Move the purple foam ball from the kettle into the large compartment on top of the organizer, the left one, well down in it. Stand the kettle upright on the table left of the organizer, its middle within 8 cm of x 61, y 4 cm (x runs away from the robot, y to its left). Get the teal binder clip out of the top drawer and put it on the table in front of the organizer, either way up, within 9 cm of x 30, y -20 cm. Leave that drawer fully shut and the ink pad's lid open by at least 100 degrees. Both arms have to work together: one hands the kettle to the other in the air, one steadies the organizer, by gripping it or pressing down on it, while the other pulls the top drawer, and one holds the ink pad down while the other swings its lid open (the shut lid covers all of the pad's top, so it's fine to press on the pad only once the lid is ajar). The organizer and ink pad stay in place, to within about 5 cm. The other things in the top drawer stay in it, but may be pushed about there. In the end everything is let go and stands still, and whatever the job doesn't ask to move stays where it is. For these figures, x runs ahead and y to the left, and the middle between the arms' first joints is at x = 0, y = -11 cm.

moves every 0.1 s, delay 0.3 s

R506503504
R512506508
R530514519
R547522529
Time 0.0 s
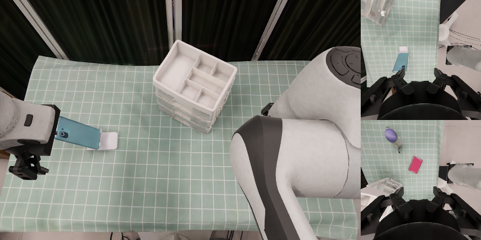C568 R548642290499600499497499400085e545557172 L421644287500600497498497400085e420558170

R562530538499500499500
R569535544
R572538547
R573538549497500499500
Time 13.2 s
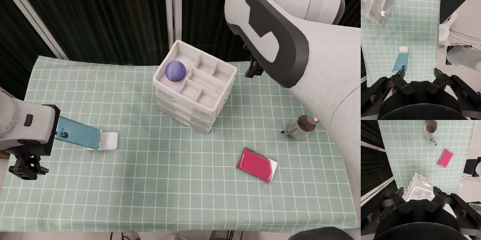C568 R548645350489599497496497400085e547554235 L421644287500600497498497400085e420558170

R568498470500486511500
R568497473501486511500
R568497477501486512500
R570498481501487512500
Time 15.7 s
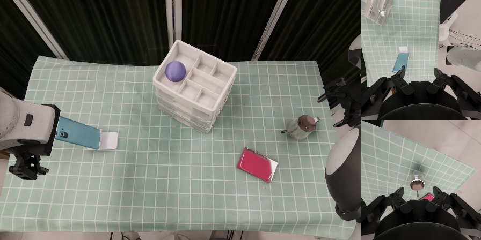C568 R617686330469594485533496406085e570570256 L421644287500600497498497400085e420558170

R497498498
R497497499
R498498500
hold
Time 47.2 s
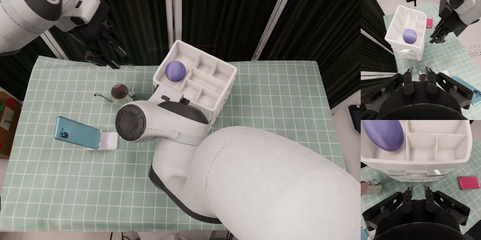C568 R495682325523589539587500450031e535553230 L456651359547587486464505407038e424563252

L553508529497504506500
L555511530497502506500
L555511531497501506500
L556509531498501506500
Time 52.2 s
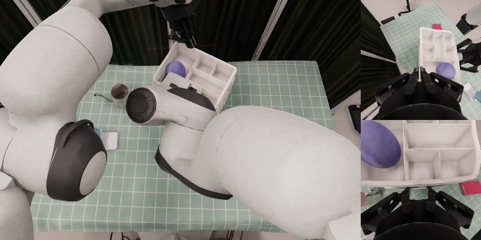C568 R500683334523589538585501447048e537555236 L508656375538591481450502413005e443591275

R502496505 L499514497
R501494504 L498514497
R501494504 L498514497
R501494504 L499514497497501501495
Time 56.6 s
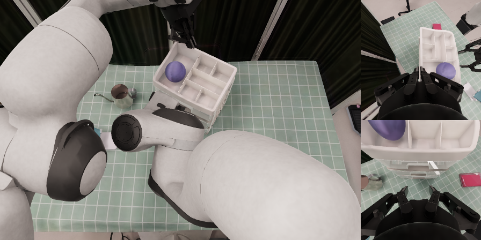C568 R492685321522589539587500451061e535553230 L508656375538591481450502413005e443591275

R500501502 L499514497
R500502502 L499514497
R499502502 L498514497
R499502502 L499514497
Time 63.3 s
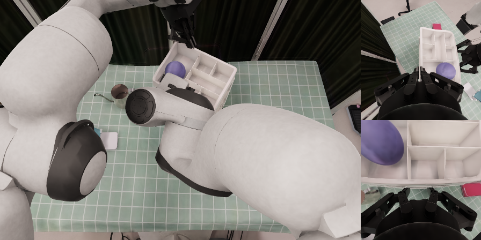C568 R499685333523589538587499450053e536556237 L507656375537591481450502413005e443591275

R469499444500500501507 L499514497497500501495
R471499446500499501507 L499514497497500501495
R472499447500499501507 L499514497497500501495
R477499455500499501507 L499514497497500501495
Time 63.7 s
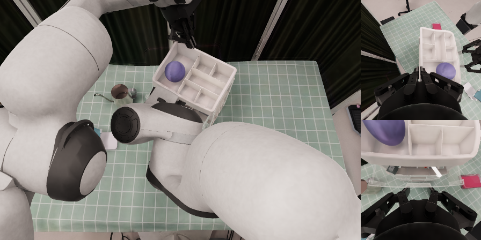C568 R492685323524589539586499449053e534554232 L507656375537591481450502414005e443591275

R481499462500499501507 L499514497497500501495
R487499472500499501507 L499514497497500501495
R491499478500499501507 L499514497497500501495
R493499482500499501507 L499514497497500501495
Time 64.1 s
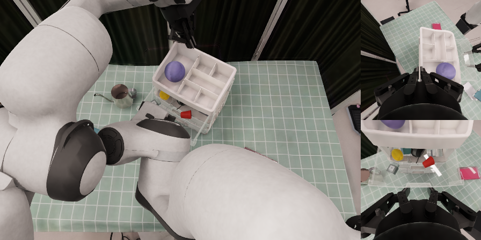C568 R486685313524589538586499449053e533553227 L507656375537591481449502414005e443591274

R494499483500499501507 L499514497497500501495
R494499483500499501507 L499514497497500501495
R494499483500499501507 L499514497497500501495
R494499484500499501507 L499514497497500501495
R497499488501499501507 L499514497497500501495
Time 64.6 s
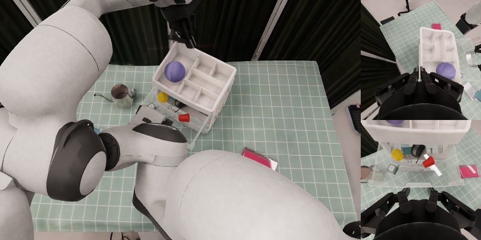C568 R485685311524589538586499449053e532553226 L507656375537591481449502414005e443591274

R500499493501499501507 L499514497497500501495
R502499498501500501507 L500514497497500501495
R504499501500500500507 L500514498497500501495
R504499502500500500507 L500514498
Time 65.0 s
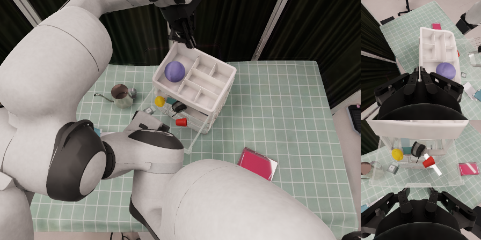C568 R483685308523589538586499450053e532552224 L507656375537591480449502414005e443591274

R504499503500500500507 L500514498
R504499503500500500507 L500514498
R503499503500500500507 L500514498
R503499503500501500507 L500514498
R503499503500501500507 L500514498
R503499503500501500507 L500514498
R503499502500501500507 L500514498
R502499501500501500507 L500514498
R501499501500501500507 L500514498
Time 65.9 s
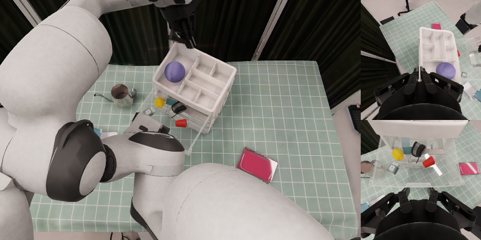C568 R483685307522589539587500451053e532552223 L507656375537591480449502414005e443591274

R501499500500501500507 L500514498
R501499500500501500507 L500514498
R501499500500501500507 L500514498
R501499500500501500507 L500514498
R501499500500501500507 L500514498
R501500500500501500507 L500514498
R501500500501501500507 L500514498
R501500500501501500507 L500514498
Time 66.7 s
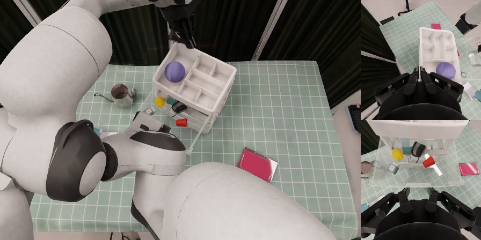C568 R483685307522589539587500451053e532552223 L507656375537591480449502414005e443591274

R501500500501501500507 L500514498
R501500500501501500507 L500514498
R501500500501501500507 L500514498
R501500500501501500507 L500514498
R501500500501501500507 L500514498
R501500500501501500507 L500514498
R501500500501501500507 L500514498
R501500500501501500494 L500514498
R501500500500501500494 L500514498
R501500500500501500494 L500514498
L500514499
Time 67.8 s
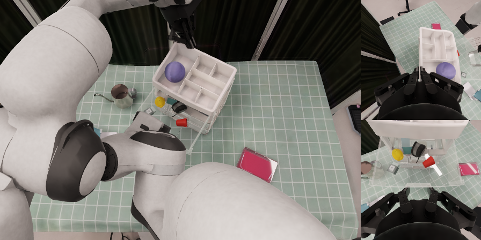C568 R483684307522589539587500451053e532552223 L507656375537591480449502414005e443591274

R496503498498496498500 L500514499
R496504498498496498500 L500514499
R496504498498496498500 L500514499
R496504498498496498500 L500514499
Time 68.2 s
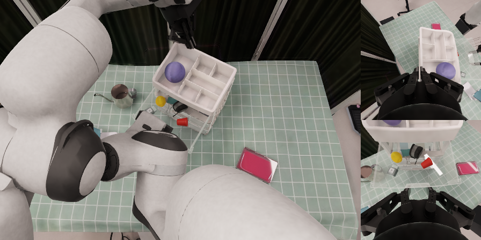C568 R484683308523589540585502447047e533552222 L507656375537591480449502414005e443591274

R496504498498497499500 L500514499
R496504498 L500514499
R500500500500500500500 L500514499
R500500500 L500514499
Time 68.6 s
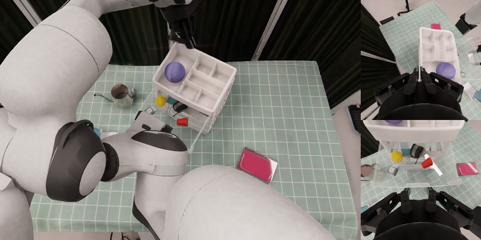C568 R484683308523589540586501449047e533552222 L507656375537591480449502414005e443591274

L500514499
L500514499
R496501498 L500514499
R492503495 L500514499
R490505492500500500460 L500514499
R488507491500501500460 L500514499
R491506494501502501460 L500514499
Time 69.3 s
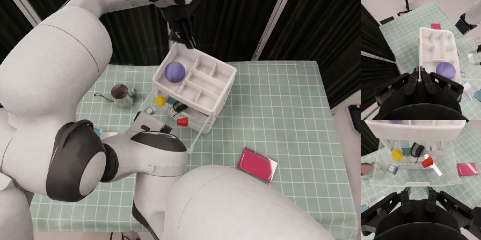C568 R484684307523589539587500450047e533552222 L507656375537591480449502414005e443591274

R494504497501502501466 L500514499
R496502500501502501476 L500514499
R498501502501502501486 L500514499
R498501502 L500514499
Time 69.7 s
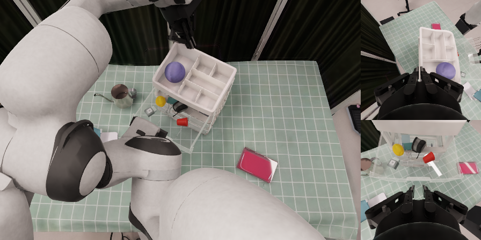C568 R482685304523589539587498452019e532552222 L507656375537591480449502414005e443591274

R497501502 L500514499
R497501502 L500514499
R497501502 L500514499
R497500502 L500514499
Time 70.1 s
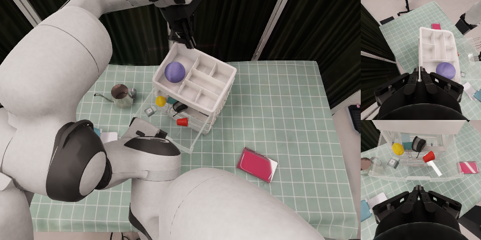C568 R482685304523589539587499451001e532552223 L507656375537591480449502414005e443591274

R497500502 L500514499
R498500501 L500514499
L500514499
L500514499
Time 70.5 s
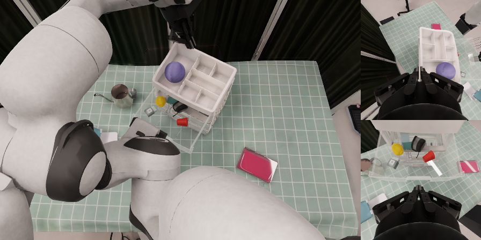C568 R481686304523589540587500450001e532552223 L507656375537591480449502414005e443591274

L500514499
L500514499
R500506498498500499499 L500514499
R499513496495500498499 L500514499
R498525492491501496499 L500514499
R496535490487501494499 L500514499
R495535491487501495499 L500514499
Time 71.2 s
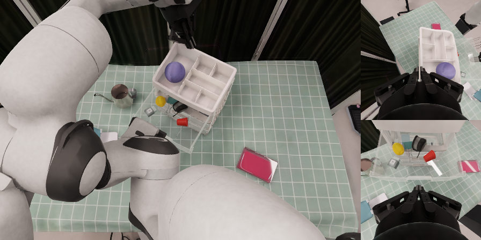C568 R481686304524589539587499450001e531552225 L507656375537591480449502414005e443591274

R494531492488500496499 L500514499
R495520495491500498499 L500514499
R496510498494500499499 L500514499
R497503499496499500499 L500514499
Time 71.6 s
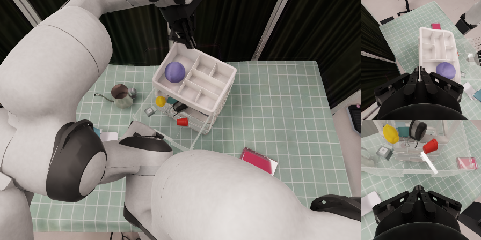C568 R481694302529590532586491449001e529555232 L507656375537591480449502414005e443591274

R498499499497499500499 L500514499
R500498499497499500499 L500514499
R500498498497499500499 L500514499
R501498499 L500514499
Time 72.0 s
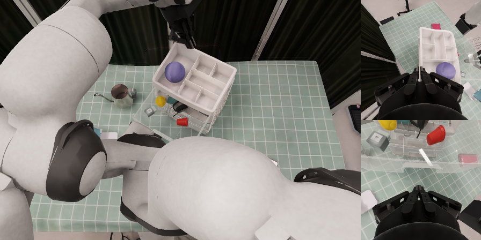C568 R480699301530591528585488449001e528557237 L507656375537591480449502414005e443591274

R501498499 L500514499
R501498500 L500514499
R502498500 L500514499
R502498501 L500514499
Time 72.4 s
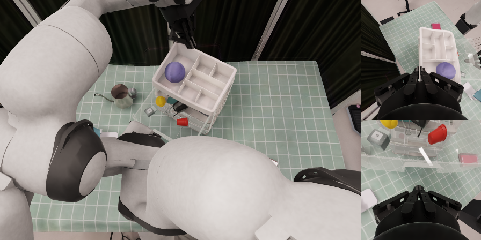C568 R479698301530592526586486450001e528557237 L507656375537591480449502414005e443591274

R502498501 L500514499
R502498501 L500514499
R502498501e510501507 L500514499
Re521504517 L500514499
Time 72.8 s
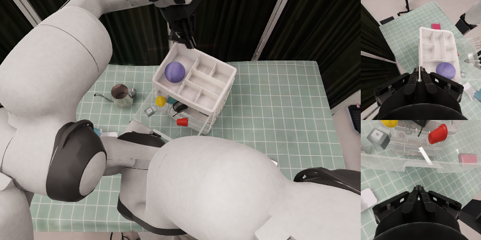C568 R479698301530592525586486450001e528557237 L507656375537591480449502414005e443591274

Re530507527 L500514499
R500504502e536512536 L500514499
R497507500e538517541 L500514499
R494507499499502503499e540520544 L500514499
R492503500499501503499e541523543 L500514499
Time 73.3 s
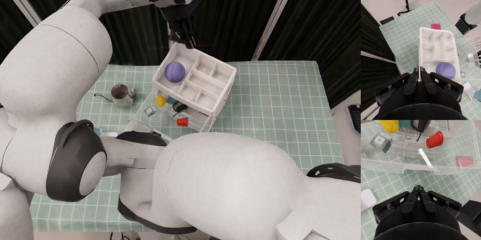C568 R481696301531591527586485451001e533557240 L507656375537591480449502414005e443591274

R492500501e541525540 L500514499
R495499501e539526536 L500514499
R498499500e537527533 L500514499
L500514499
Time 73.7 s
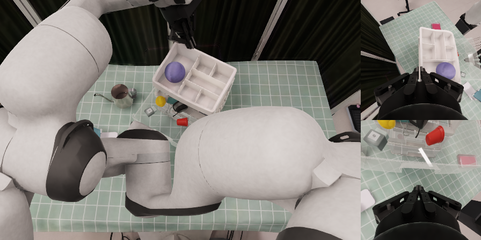C568 R481698301530592526586486450001e543562250 L507656375537591480449502414005e443591274

R502500497 L500514499
R503500498 L500514499
R504498499502499498499 L500514499
R504497500502499497499 L500514499
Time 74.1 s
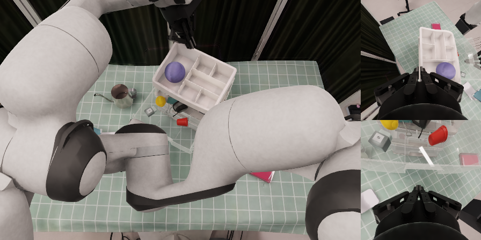C568 R479698301528593525585487450001e553569259 L507656375537591480449502414005e443591274

R503497500502499498499 L500514499
R503498500 L500514499
R503499500 L500514499
R504500500 L500514499
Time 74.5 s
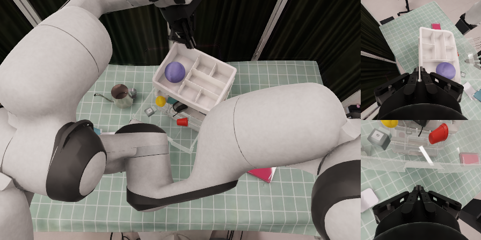C568 R479698301529593525586487450001e555570261 L507656375537591480449502414005e443591274

R504500500 L500514499
R503500500 L500514499
L500514499
L500514499
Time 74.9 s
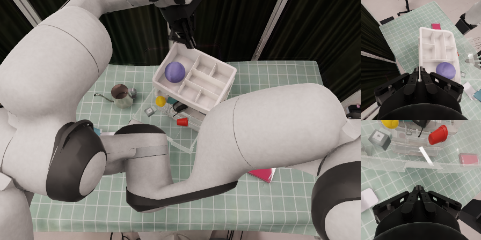C568 R479698301529592525586487450001e555570260 L507656375537591480449502414005e443591274

L500514499
L500514499
R498501500 L500514499
R498501500 L500514499
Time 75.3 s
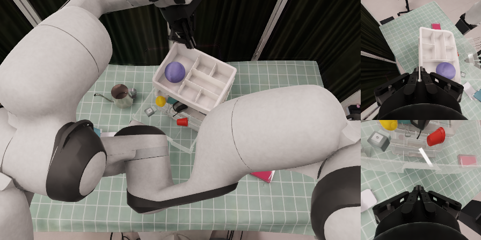C568 R480698301530592526586486450001e554569260 L507656375537591480449502414005e443591274

R498501500 L500514499
R498501500 L500514499
R498501500 L500514499
L500514499e490509509
L500514499e477512513
L500514499e466516518
L499514500e461523521
L499514503497498499495e459531523
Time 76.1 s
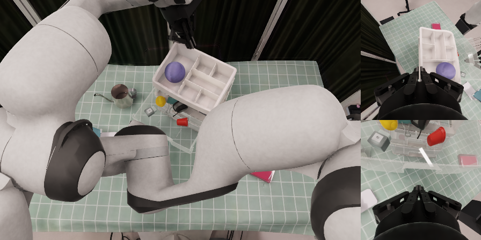C568 R480698301530592526586486450001e554569260 L507656374537591480449502414005e442591275

L498514504497498499495e461538524
L498514504497497498495e466545524
L498514504496497497495e474544520
L498514504496496497495
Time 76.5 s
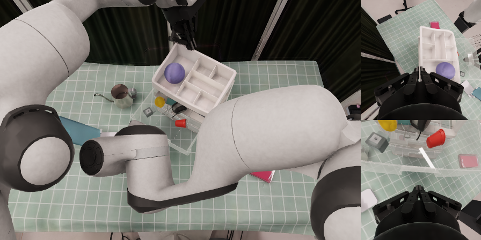C568 R480698301530592526586487450001e554569260 L508656373534592480447501415005e432594279

L498514504495496497495
L499514504495497497495
L499514504495497498495
L499514504495497498495
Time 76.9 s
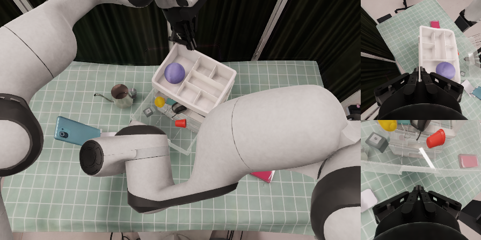C568 R480698301530592526586487450001e554569260 L507656373534592481447502415005e424601283

L499514504496497498495
L499514504496497498495
L499514504496497498495
L499514504496497498495
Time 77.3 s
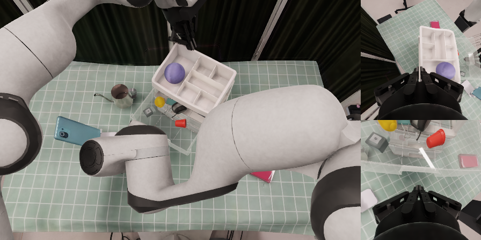C568 R480698301530592526586487450001e554569260 L507656373534592481447502415005e424602283

L499514504496497498495
L499514504496497498495
L499514504496497498495
L499514504496497498495
R498493499500501501499 L499514504496497498495
R496487499500501502499 L499514504496497498495
R493470498500502505499 L499514504496497498495
R491454498501502507499 L499514504496497498495
R495442501501502508499 L499514504496497498495
R500438503501501508499 L499514504496497498495
R506441505500500507499 L499514504496497498495
R511445505498499506499 L499514504496497498495
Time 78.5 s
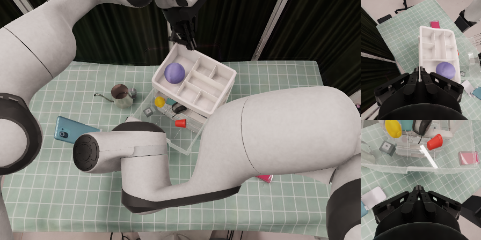C568 R476692300526593525585491448001e556568258 L507656373534592481447502415005e424602283

R516461513496499504499 L499514504496497498495
R518473521495499503499 L499514504496497498495
R520487531494499502499 L499514504496497498495
R521494536493498502499 L498514504496497498495
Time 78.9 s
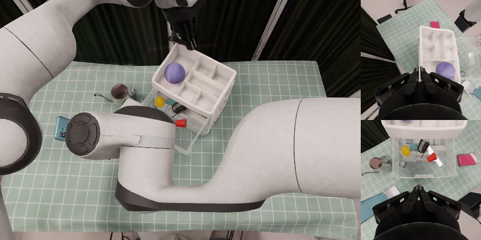C568 R474672304515596525584501446001e566564249 L507656373534592481447502415005e424602283

R520504532493498501499 L498514504496497498495
R518511527494498500499 L498514504496497498495
R512514517495498499499 L498514504496497498495
R506514510497498499499 L498514504496497498495
